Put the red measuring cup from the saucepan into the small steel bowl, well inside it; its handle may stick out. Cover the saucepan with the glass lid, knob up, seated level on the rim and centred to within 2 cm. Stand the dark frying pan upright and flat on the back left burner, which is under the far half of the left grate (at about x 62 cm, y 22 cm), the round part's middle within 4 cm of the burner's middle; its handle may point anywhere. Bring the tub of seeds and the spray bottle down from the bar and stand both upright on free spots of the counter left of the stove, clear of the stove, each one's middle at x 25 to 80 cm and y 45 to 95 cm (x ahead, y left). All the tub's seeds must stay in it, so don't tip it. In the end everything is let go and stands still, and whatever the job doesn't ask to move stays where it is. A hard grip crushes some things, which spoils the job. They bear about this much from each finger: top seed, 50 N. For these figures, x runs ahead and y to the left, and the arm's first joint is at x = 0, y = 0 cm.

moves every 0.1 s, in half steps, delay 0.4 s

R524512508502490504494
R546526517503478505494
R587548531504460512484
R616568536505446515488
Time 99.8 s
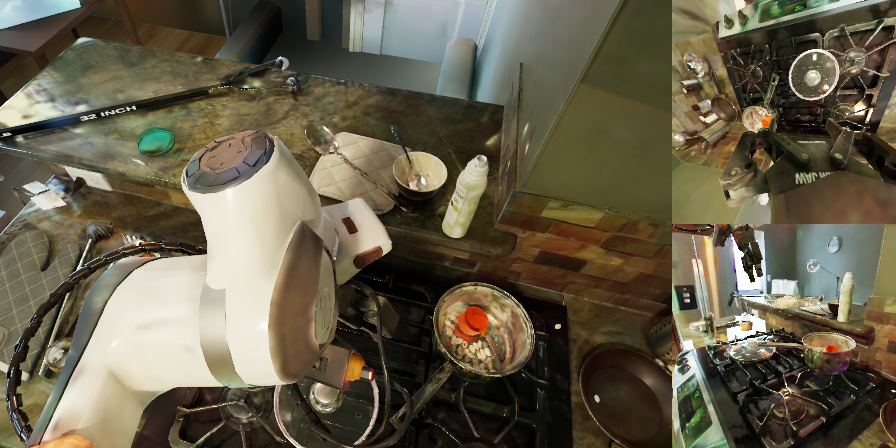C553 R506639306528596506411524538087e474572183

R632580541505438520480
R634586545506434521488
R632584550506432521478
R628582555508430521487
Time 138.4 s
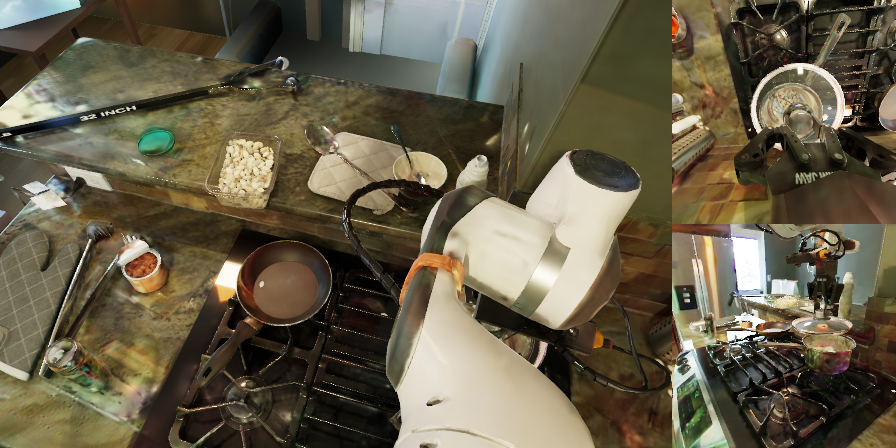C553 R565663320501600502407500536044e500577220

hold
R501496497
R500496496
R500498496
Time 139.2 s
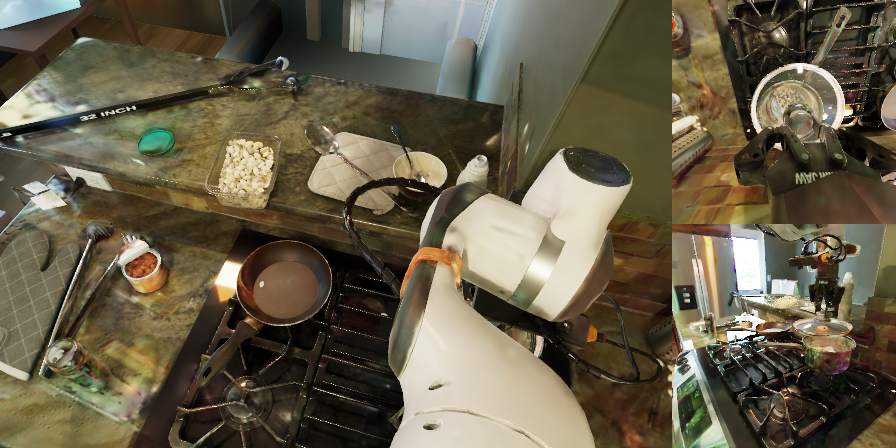C553 R565665322500600501407500536044e501578222

R498498496
R498498496
R498500496
R498500496
R498502496
R498502496
R498502496
R512516514
R525530532
R532548542
R539562552
R536564549
R529560541
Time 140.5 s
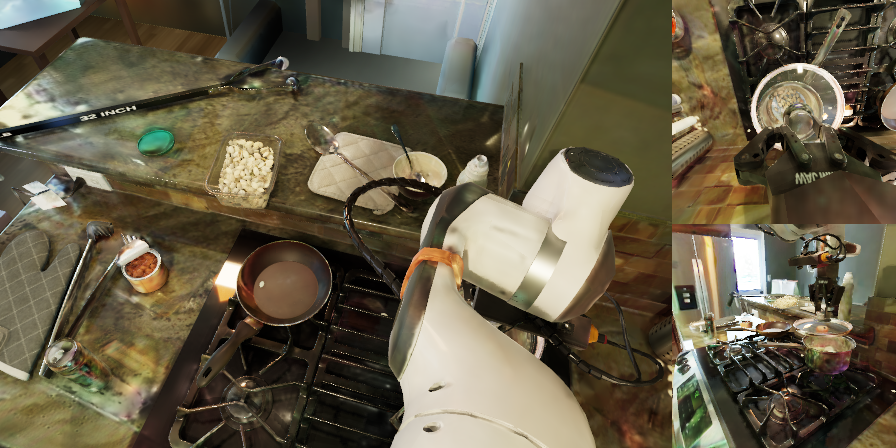C553 R565665322500600500407500536044e501578223

R523540533
R518520527
R516506523
R513500522
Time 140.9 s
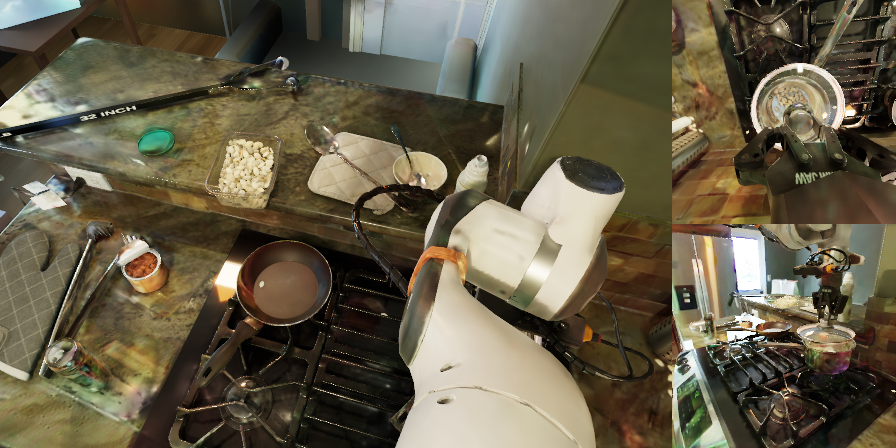C553 R567672325499600500407500536044e504580226

R513500522502500499526
R512502521502500499526
R512506519502500499526
R508510512500500500520
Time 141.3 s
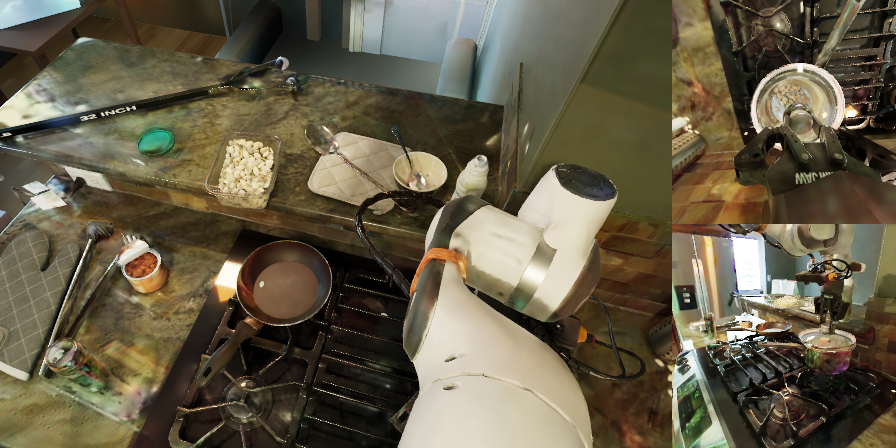C553 R568676326499600499407500536044e505582229

R504516504498500501511
R501516502
R499512498
R499504498
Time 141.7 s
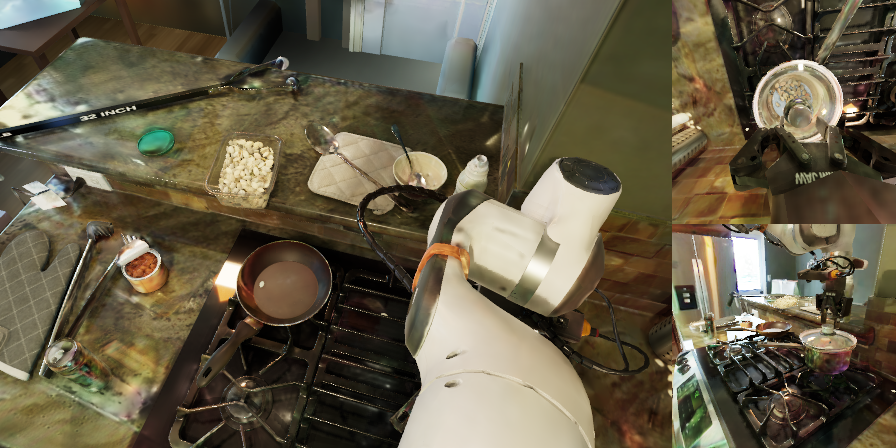C553 R570674328500600501407500536063e506582229

hold
R499496498
R499496498
R498498496
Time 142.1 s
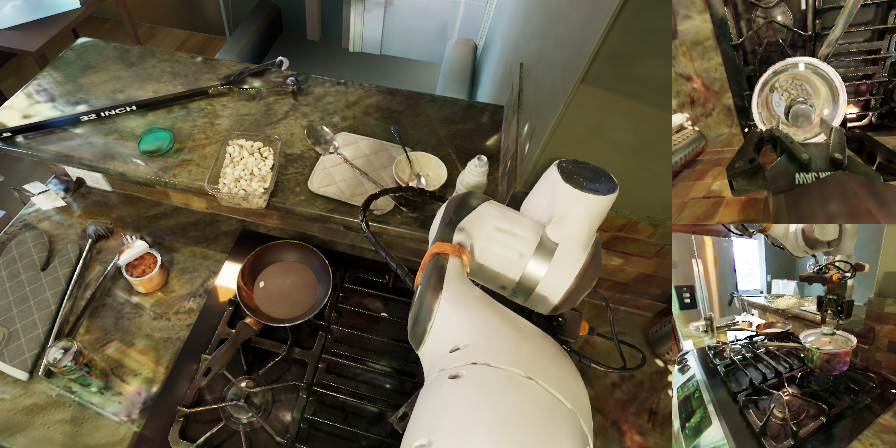C553 R570677329500600500407500536070e507583231

R498498496
R498498496
R498498496
R498498496
R498498496
R498498496
R498498496
R498500496
R498500496
R498502496
R498502496
R498502496
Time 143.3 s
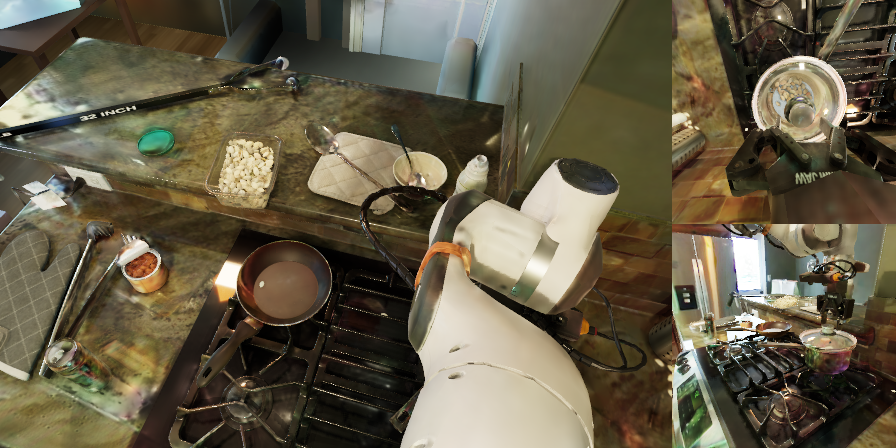C553 R570676329500600500407500536070e507583231

R498502496
hold
hold
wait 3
R498466505504500498500
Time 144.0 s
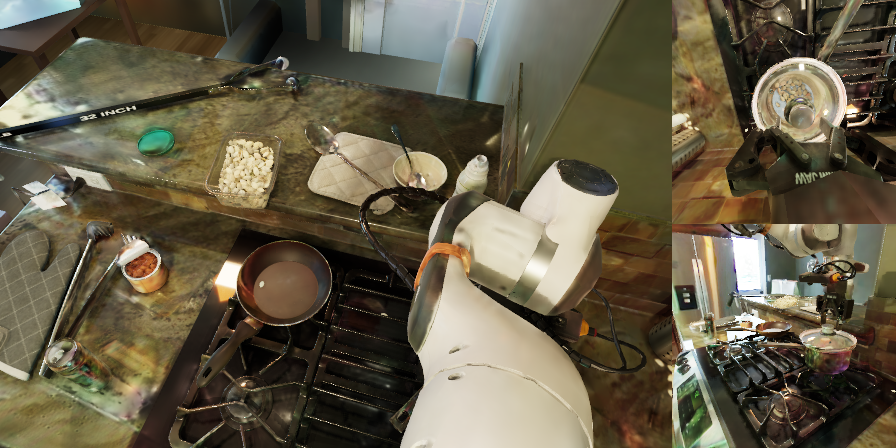C553 R570676328500600500407500536070e507583230

R496432509507500496500
R485396532526502489505
R471374555545502482505
R457372571560504477509
R441380574567504478500
R435388571570504479508
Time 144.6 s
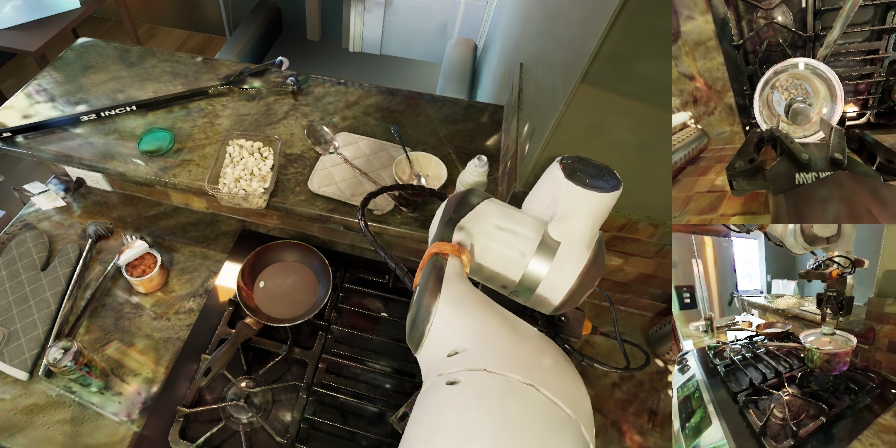C553 R570674329501600501407500536070e506582229

R436394570572504478505
R444396581566504480507
R451396594563504482500
R468420597542502490500
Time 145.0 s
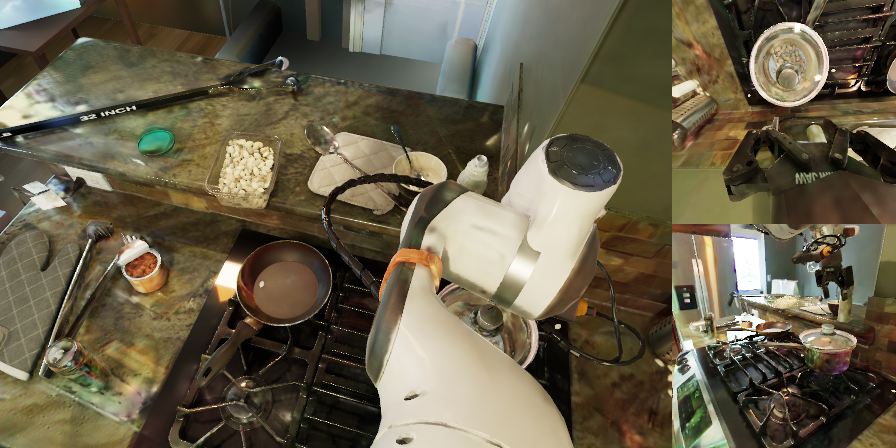C553 R567652341516594531407503537079e498576219

R483442596523502497500
R499470570509502500500
R512484555
R515496539
